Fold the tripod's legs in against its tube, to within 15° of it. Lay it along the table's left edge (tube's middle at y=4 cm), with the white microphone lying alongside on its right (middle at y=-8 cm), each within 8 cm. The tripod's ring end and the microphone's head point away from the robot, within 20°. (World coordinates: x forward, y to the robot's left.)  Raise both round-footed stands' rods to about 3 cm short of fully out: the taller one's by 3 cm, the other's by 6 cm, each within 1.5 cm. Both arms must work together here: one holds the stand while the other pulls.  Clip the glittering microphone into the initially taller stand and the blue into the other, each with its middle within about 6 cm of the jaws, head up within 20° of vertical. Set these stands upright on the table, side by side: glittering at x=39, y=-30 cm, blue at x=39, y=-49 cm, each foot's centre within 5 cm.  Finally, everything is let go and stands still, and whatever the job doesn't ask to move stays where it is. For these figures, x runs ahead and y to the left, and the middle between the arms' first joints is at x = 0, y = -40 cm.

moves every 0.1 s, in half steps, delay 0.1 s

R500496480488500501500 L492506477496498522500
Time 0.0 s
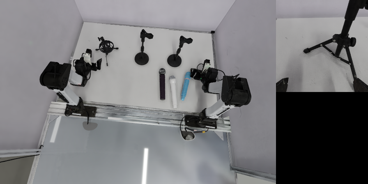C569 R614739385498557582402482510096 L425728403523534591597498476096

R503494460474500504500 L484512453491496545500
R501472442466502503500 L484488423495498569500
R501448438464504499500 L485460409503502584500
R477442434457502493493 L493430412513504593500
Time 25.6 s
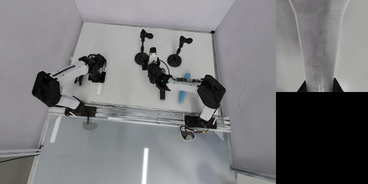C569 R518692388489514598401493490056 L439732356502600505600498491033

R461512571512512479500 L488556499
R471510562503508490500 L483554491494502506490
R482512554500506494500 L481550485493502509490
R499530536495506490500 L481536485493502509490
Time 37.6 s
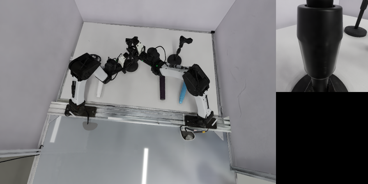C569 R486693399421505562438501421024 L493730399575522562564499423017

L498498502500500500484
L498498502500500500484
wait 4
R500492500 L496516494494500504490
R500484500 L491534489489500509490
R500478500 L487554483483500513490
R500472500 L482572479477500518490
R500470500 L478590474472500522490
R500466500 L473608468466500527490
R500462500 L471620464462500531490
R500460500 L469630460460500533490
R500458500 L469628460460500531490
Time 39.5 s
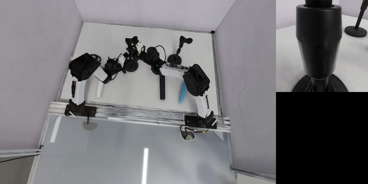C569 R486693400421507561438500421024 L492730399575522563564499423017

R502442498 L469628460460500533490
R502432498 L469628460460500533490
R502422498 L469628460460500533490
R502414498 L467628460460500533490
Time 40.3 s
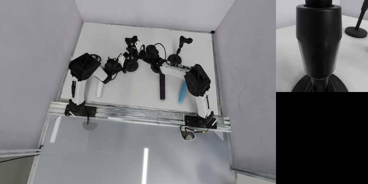C569 R486693400422514561438500421024 L492730399574522563565498424017

R504368496513500513490 L467630460462502533490
R506358496515500515490 L469630458463502535490
R506350496517500517490 L471630456463502535490
R506350494518500519490 L469630458463502535490
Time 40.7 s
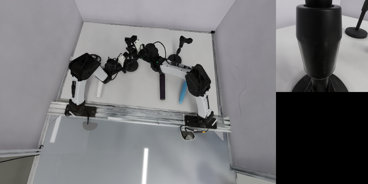C569 R485693400423518561438499421024 L492730400574522563565498424017

R506350494520500521490 L467630458463502535490
R506348494522500522490 L467630460463502535490
R508348495522500524490 L469630458463502535490
R508350495522500524490 L469630458463502535490
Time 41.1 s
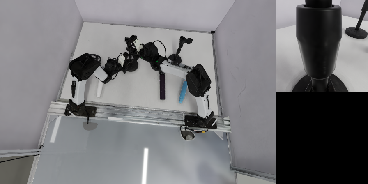C569 R485694400423521560438499421024 L492730400574522563565497424017

R508350495522500524490 L469630458463502535490
R506352494524500524490 L469630458463502535490
R506354494524500526490 L469630458463502535490
R506354494524500526490 L467630458463502535490
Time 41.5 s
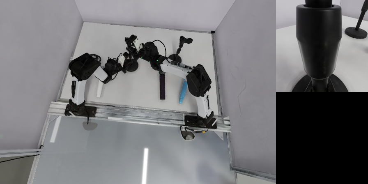C569 R486694400423523560438499421024 L493730399575522563565497424017

R504356496526500528490 L467630458463502535490
R502358496526500530490 L465630459463500535490
R500360498529500532490 L463630461465500535490
R498364500529498532490 L461632463465500537490
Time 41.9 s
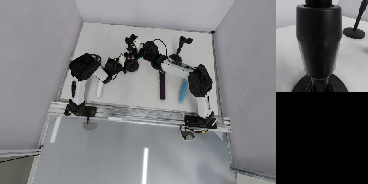C569 R487693400424526560438499422024 L494730399576522562564497423017

R496374502529498532490 L459632463463498537490
R494390502526498530490 L459632463463498535490
R492406503524498528490 L461632461460498533490
R490418505524498526490 L461632461460498533490
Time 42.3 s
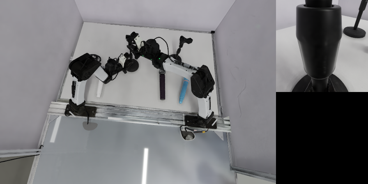C569 R487686399424524560438500422024 L494730399575522562564500423017

R490424505522498526490 L461632461458498533490
R490426505522498526490 L461632461458498531490
R492428505522500524490 L461632461458500531490
R492430505522500524490 L463632459458500531490
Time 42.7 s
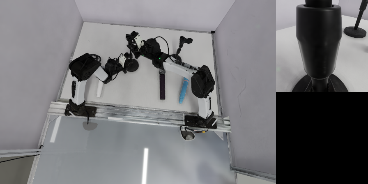C569 R487685399424523560438500422024 L494730399575522563564500423017

R494480506522500524490 L463632459458500531490
R497530510522500524490 L461632461458498531490
R497548508522500524490 L461632461458498531490
R494566506522500522490 L463632459458498531490
R492574507519500519490 L469610464464500525490
R492584507515498513490 L474594470469500520490
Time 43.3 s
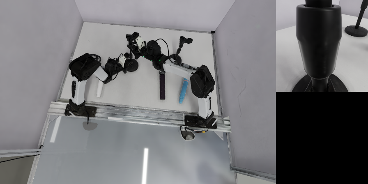C569 R487685399423516561438499422024 L493730399574522563564502424017

R490584507513498509490 L478574476473500516490
R492584507511498507490 L484554479479500510490
R492586507508500505490 L491538485484502505490
R492586507508500503490 L495522488490502501490
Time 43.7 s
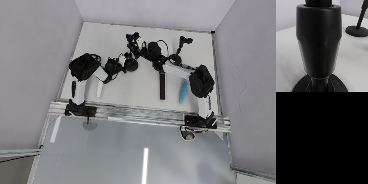C569 R487684399422511561438499421024 L493730400574522564565502424017

R492590507506500504490 L499514492492502501490
R494594506 L501510492494504498490
R494596506 L501514490492504501490
R494596504 L501516488490506501490
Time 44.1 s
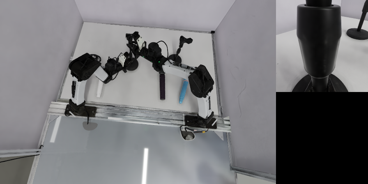C569 R487683399422505562438500421024 L493728400573520565566503425017

R494594504498500494490 L501516488490506499490
R494590504497500490490 L503512488492506499490
R496582504495500486490 L503506490494506496490
R496580502495500482490 L503504490494506496490
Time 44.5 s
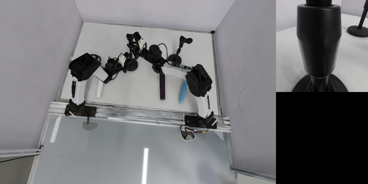C569 R487684400422498562438498422024 L493730400573522565566503425017

R496576502490500481490 L505504488496506496490
R498570502490500479490 L505504490496506496490
R498570502488502477490 L503504490496506496490
R498570502488502477490 L503502490496506496490
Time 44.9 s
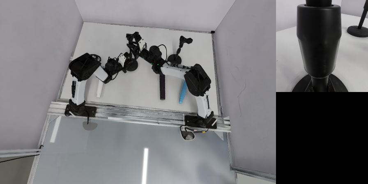C569 R487684400421495562438498421024 L493730400573522565566502425017

R498570502488502477490 L503502490496504496490
R498570502488502477490 L501502492
R500570502486502477490 L502502494
R500568504486502477490 L500502496
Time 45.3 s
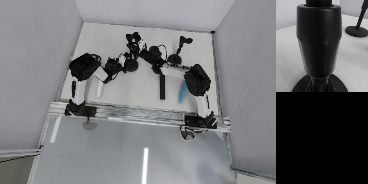C569 R487684400421495561439499421024 L493730399574522563565500424017

R502568504486502477490
R502566506486502479490
R502566506486502479490
R502564504486502479490
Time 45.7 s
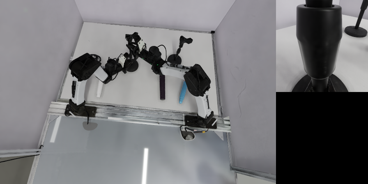C569 R486684400421495561439499421024 L493730399575522563564500424017

R500564502486502479490
R500564502486502479490 L500500500500500500539
R500564504486502481490 L500500500500500500539
R502564504486502481490 L500500500502500502533
R502564504486502481490 L493502509507494508500
R500564502486502481490 L491504513507492510500
